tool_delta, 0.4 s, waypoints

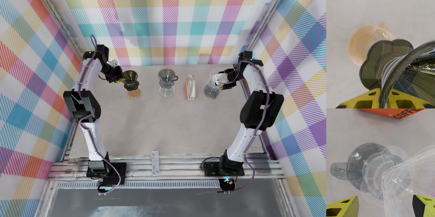R 332 689 575, -31 87 38, -18 -45 88, 49. L -254 678 595, 34 90 28, 89 -41 23, 4. Camera 854, -1 87 50, 100 1 0

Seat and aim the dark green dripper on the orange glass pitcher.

R504500459500501501501 L503500503500501500496
